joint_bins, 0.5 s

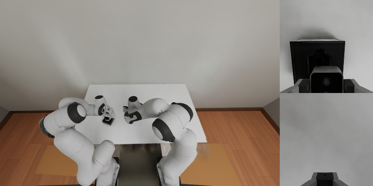R joints 35 14 1 -137 1 150 100, 408 47 152, -1 1 -100, -34 -94 -1, 0. L joints 57 27 -43 -140 25 142 58, 420 316 84, -23 -11 -97, -32 -93 18, 42. Camera -104 16 1154, 62 -3 -78, -2 -100 2

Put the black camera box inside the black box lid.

128 128 128 128 128 128 128 7 123 131 134 130 129 130 128 125
